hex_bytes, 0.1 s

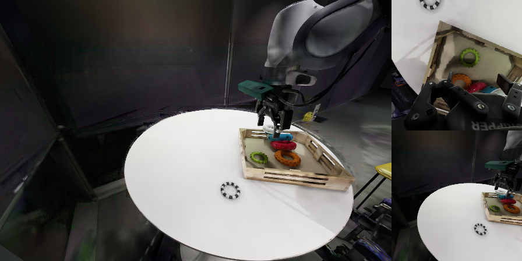R 247 250 430, 0 100 1, -16 -1 99, 87. Camera 381, -2 48 88, 100 4 0

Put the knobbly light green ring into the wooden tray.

800800800800800800000
